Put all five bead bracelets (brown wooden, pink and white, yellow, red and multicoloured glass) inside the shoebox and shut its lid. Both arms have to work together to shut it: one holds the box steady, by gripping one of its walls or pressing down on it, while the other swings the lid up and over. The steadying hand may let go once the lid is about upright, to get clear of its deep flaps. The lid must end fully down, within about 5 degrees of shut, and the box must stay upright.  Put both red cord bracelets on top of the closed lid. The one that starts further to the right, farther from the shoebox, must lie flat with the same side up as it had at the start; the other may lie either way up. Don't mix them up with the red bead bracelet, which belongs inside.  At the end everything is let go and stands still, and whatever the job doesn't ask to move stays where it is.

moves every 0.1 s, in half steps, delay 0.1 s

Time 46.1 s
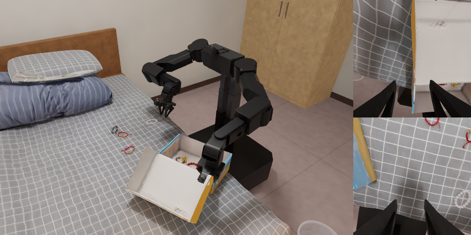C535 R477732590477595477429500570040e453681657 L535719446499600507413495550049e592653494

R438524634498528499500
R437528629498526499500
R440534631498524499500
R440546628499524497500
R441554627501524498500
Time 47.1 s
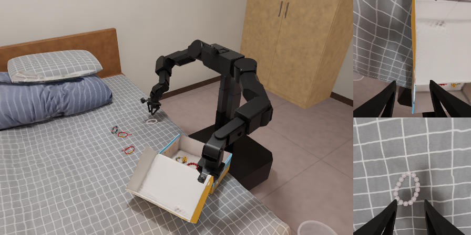C535 R453763639473595483452502588040e470692715 L535719446499600507413495550049e592653494

R495544504
R492514497
R492504502
R494498501
R496496499
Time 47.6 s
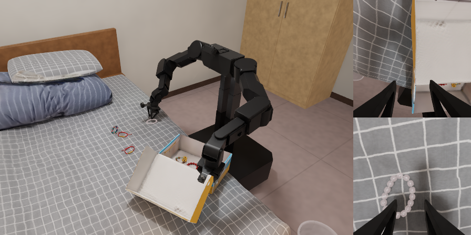C535 R452771641473595485454501589040e473697715 L535719446499600507413495550049e592653494

R497496498
R497496498
R498496499
hold
hold
hold
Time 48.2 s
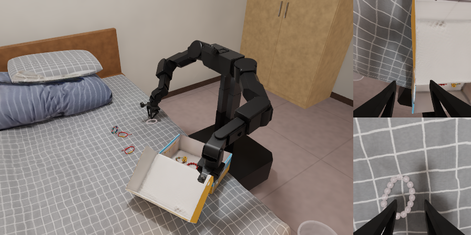C535 R451771641472595485455501589040e473698715 L535719446499600507413495550049e592653494

hold
R500504500500506500500
R502510501500510500500
R506518499498512499500
R507520500499512497500
R503518502501508498500
R500518500
